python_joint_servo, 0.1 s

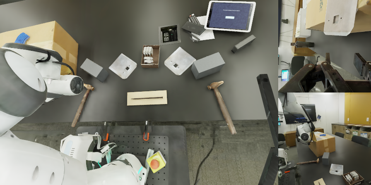R joints 15 20 24 -136 128 137 93, 394 465 306, 17 90 -40, 12 -42 -90, 47. Camera 147 -203 954, 28 20 -94, 3 -98 -20
arm.servo_j([0.260, 0.354, 0.415, -2.368, 2.226, 2.383, 1.623])
arm.gripper.move(0.047)

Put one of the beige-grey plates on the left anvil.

arm.servo_j([0.311, 0.425, 0.444, -2.286, 2.419, 2.433, 1.636])
arm.gripper.move(0.046)
